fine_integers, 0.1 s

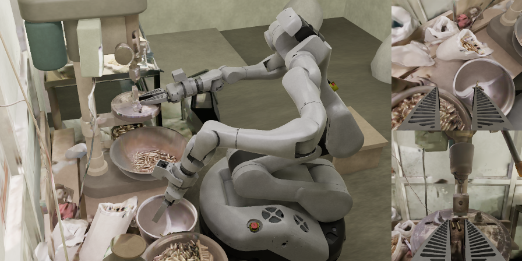R 575 -195 397, 97 20 -13, 20 -98 0, 31. L 529 365 272, 39 -18 -90, -42 -91 -1, 78. Camera 532 1568 1433, -9 -82 -56, -99 11 0
57500,-19517,39665,-22599,-2364,-19749,3111,52862,36467,27165,29094,-6507,6515,7836

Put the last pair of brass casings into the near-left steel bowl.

57514,-19386,39548,-22608,-2354,-19726,2549,52847,36453,27158,29089,-6530,6491,8048
